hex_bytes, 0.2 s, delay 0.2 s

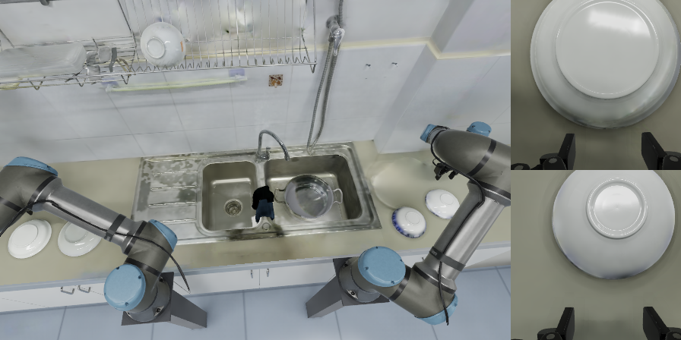R 897 1190 693, 1 98 -17, -100 0 -7, 62. L -1080 1200 515, 5 99 -16, -95 0 -30, 61. Camera 1266, -1 85 53, 100 1 0

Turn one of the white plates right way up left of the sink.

7DB8679448137F87AB4D177C8059258028027E14E2
